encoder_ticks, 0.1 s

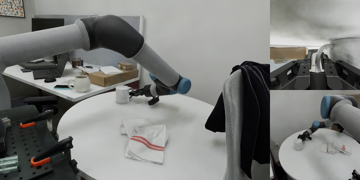R joints -184 -13 46 -78 -29 41, 745 305 44, -29 90 -34, -95 -31 0, 20. Camera 78 -531 429, 60 73 -32, 78 -62 5
-40,1900,2577,1162,1719,2512,20

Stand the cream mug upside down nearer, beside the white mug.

-55,1901,2555,1200,1708,2491,20
